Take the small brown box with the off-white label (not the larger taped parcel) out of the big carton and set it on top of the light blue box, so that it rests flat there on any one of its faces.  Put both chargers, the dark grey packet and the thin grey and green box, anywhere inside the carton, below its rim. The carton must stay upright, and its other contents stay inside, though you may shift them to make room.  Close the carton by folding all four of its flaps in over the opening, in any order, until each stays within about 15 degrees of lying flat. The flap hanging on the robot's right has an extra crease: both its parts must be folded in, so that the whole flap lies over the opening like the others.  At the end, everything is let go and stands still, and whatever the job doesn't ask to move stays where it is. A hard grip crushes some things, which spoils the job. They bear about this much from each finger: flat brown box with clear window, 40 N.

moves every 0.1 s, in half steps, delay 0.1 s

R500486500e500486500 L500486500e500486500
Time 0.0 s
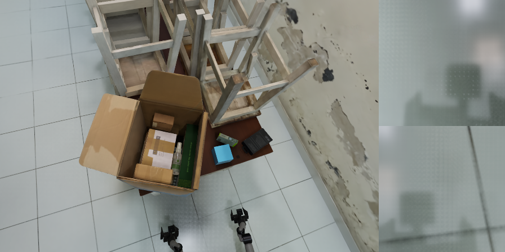C567 R637920244500566575596480518089e647866127 L497922215474567570597520517089e530867102

R498472498e498472500 L496472499e500472500
R498462498e498462500 L496462499e500460500
R498458500e500458500 L498458500e498458500
R498456500e500458500 L498456500e498456500
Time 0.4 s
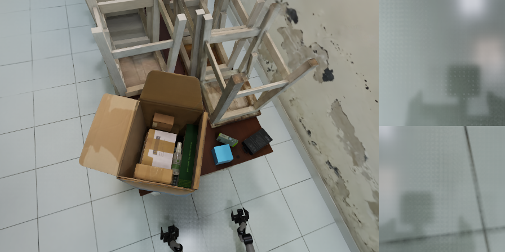C567 R637915244500566575596480518089e647863127 L497917215474567570597520517089e530864102

R498456500e500458500 L496456499e500456500
R500458498e498458500 L496456499e500456500
R498458498e498458500 L498456500e500456500
R498458500e500458500 L498458500e500456500
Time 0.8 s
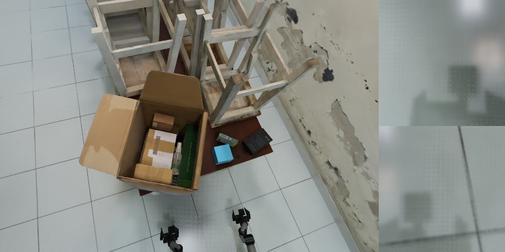C567 R637908244500566575596480518089e647856127 L497911215474567570597520517089e530857102

R498456500e500458500 L496458499e500456500
R498456500e500458500 L496456499e500456500
R498456498e500458500 L498456500e500456500
R498458498e500458500 L498458500e500456500
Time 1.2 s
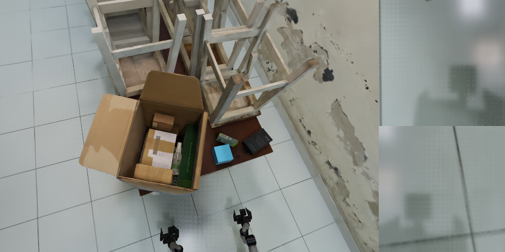C567 R637901244500566575596480518089e647849127 L497904215474567570597520517089e530850102

R500458498e498458500 L498458500e500456500
R500458500e500458500 L498456500e500456500
R498458500e500456500 L496456499e498456500
R498456500e498458500 L498458500e498456500
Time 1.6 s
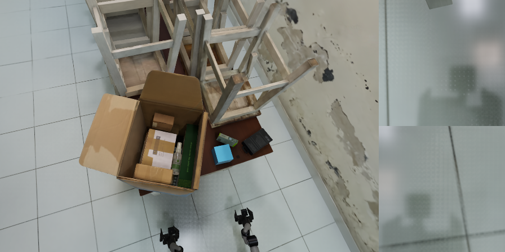C567 R637894244500566575596480518089e647842127 L497897215474567570597520517089e530843102

R498456500e498458500 L498456500e500456500
R498456500e498458500 L496456499e500456500
R498456498e500458500 L496456499e500456500
R498458498e500458500 L496458499e500456500
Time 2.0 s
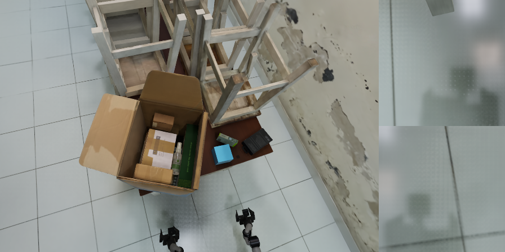C567 R637887244500566575596480518089e647835127 L497890215474567570597520517089e530836102

R498458500e498458500 L498458500e500456500
R498458500e500458500 L498456500e500456500
R498456500e500458500 L498456500e500456500
R498456498e498458500 L498458500e500456500
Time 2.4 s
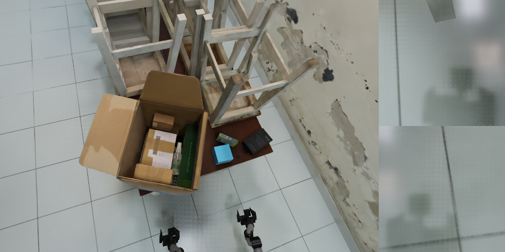C567 R637880244500566575596480518089e647828127 L497883215474567570597520517089e530829102

R498456500e498458500 L498458500e500456500
R498458500e500458500 L498456500e500456500
R498458500e500458500 L498456500e498456500
R498456500e498458500 L498458500e500456500
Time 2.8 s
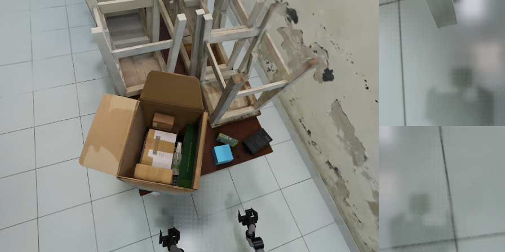C567 R637873244500566575596480518089e647821127 L497876215474567570597520517089e530822102

R498456500e498458500 L496456499e500456500
R498456498e500458500 L498456500e500456500
R498456498e500458500 L498458500e500456500
R498458500e498458500 L496458499e500456500
